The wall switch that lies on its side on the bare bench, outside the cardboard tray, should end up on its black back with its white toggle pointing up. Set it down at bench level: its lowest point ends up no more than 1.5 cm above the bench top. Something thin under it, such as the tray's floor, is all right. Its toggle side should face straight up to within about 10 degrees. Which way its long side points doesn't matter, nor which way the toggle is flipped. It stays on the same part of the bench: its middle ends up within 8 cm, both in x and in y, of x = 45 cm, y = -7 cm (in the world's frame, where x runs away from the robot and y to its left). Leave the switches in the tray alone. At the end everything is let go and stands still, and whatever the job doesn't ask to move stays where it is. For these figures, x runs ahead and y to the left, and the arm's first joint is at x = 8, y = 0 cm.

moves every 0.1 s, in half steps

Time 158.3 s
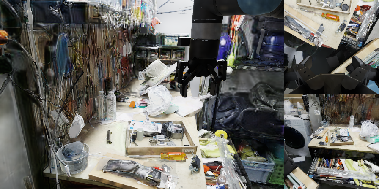C520 R537551383501600500598499520085

R503528516496490496477
R505556532492480494477
R508602558486464489478
R511628570481456487493
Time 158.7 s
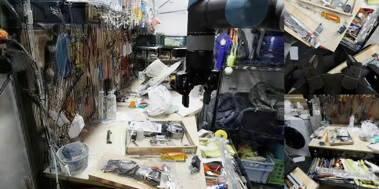C520 R538562390506600495594496534062

R513642574479448483500
R513638568477448483500
R512630558477446483500
R510626552477448483500
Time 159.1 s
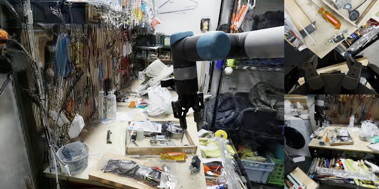C520 R540586402519597486577494563062

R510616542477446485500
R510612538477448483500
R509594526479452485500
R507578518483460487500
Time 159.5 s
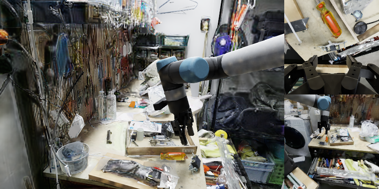C520 R541604409533593483553497584062

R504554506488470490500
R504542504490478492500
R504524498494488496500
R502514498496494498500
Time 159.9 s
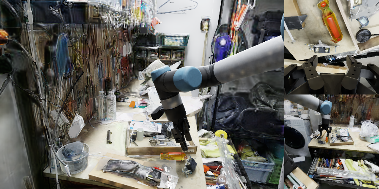C520 R541610411538591483543499591062

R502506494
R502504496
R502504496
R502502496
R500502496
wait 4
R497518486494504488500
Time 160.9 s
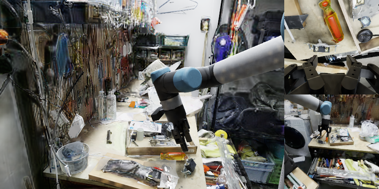C520 R541611410539590482542500591062

R493536474487508477500
R493546468483510467500
R497544472485510467500
R501536478487510471500
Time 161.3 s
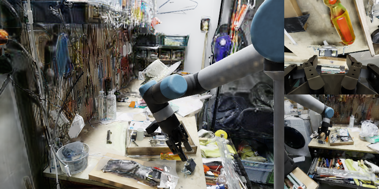C520 R541618404554579471547500588062

R503530482487508475500
R506522490491506482500
R506518494494504488500
R504512496498502494500
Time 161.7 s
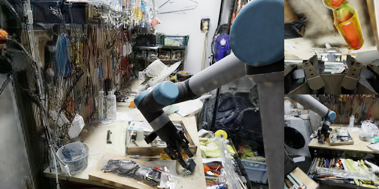C520 R542622402561571464550500586062

R504510498
R502504500500500500460
R502504500500502500460
R500500500500502500460
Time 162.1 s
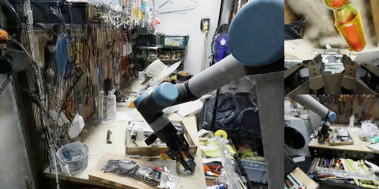C520 R542623402561570464551500586045

R500500502500502500460
R500500502500500500460
R500502502500500500460
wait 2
R500490500502498504490
